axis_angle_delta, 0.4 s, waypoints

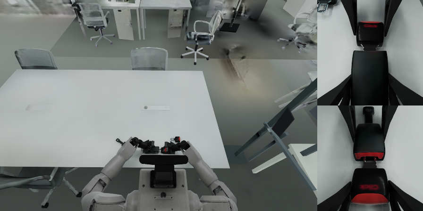R 473 -43 18, 7 76 -65, 100 -9 1, 53. L 479 50 19, -5 -76 -65, -100 7 -1, 51. Camera -43 25 1311, 62 -1 -79, 0 -100 1

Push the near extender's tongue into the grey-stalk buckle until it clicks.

right position: -0.1 1.8 -0.1; rotation: 0.99 0.11 0.08 0.6; gripper: 3.5
left position: -0.2 -0.1 0.0; rotation: 0.21 0.90 -0.38 0.6; gripper: 3.5
